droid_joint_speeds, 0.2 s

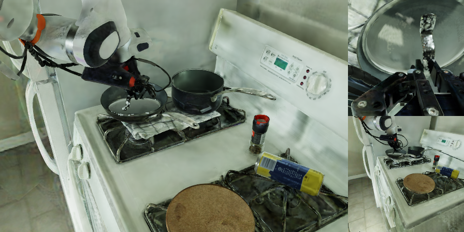R joints 38 19 -11 -106 5 145 -3, 630 338 101, 29 15 -94, -45 89 0, 17. Camera 216 -362 594, 51 63 -58, 78 -63 0

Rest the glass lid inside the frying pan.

[-0.03, 0.00, 0.03, 0.00, -0.02, 0.01, 0.01, 1.00]
